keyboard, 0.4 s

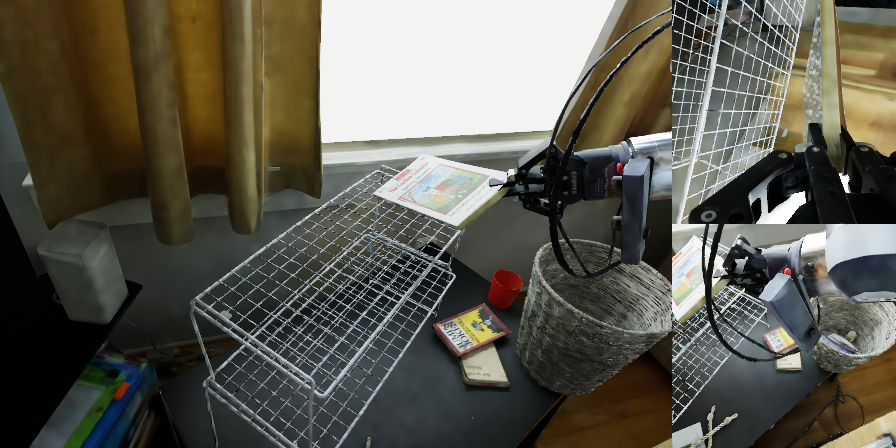R 274 335 561, -87 40 29, -40 -91 5, 13. Camera 870, 4 60 80, 100 -7 0

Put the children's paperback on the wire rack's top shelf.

> a47 f7 w3 k2 q4 l1 x13
